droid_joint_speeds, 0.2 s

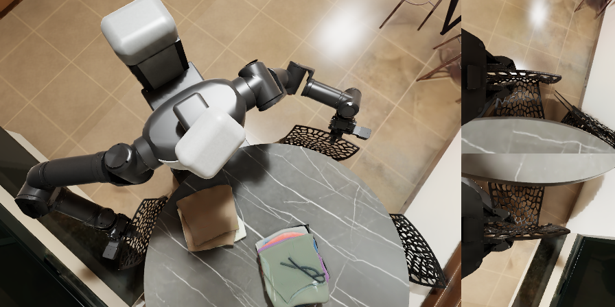R joints 72 -63 -18 -108 -109 2 -32, 128 -553 -55, 20 -25 -95, -74 -68 2, 25. L joints 8 38 35 -85 69 80 33, 279 594 -22, 19 17 -97, 56 -83 -4, 25. Camera 240 -35 1203, -15 10 -98, 55 84 0

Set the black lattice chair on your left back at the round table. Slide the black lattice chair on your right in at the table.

[-0.05, -0.04, 0.02, 0.02, -0.01, 0.02, 0.00, 1.00, 0.14, 0.23, -0.29, 0.06, 0.48, -0.32, 0.18, 1.00]
